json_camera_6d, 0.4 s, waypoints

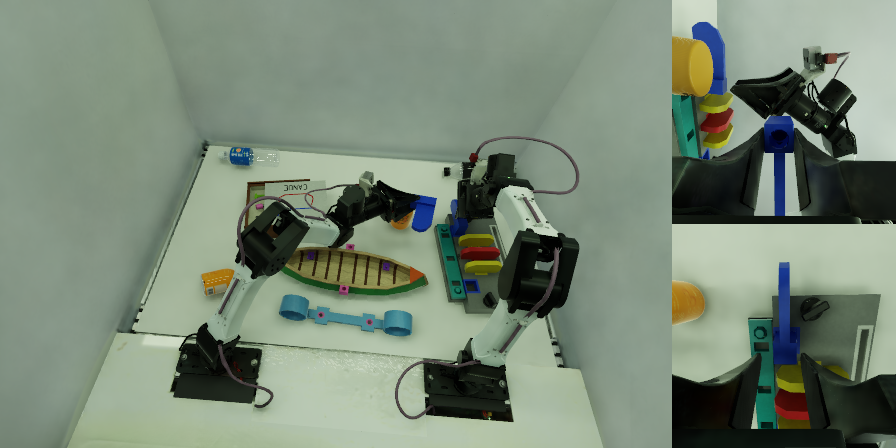R 376 -29 1027, -6 4 100, 100 4 6, 41. L 213 -63 970, 90 -37 26, -7 -67 -74, 28. Camera 944, 2 -56 -83
{"right": {"position": [0.376, -0.029, 1.027], "rotation": [0.038, -0.998, 0.043, 0.997, 0.041, 0.059], "gripper": 0.041}, "left": {"position": [0.213, -0.063, 0.970], "rotation": [-0.441, -0.641, 0.628, -0.066, -0.675, -0.735], "gripper": 0.028}}

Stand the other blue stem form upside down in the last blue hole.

{"right": {"position": [0.342, -0.074, 0.933], "rotation": [0.487, -0.873, 0.028, 0.764, 0.441, 0.470], "gripper": 0.049}, "left": {"position": [0.212, -0.078, 0.958], "rotation": [-0.466, -0.630, 0.621, -0.141, -0.641, -0.755], "gripper": 0.000}}
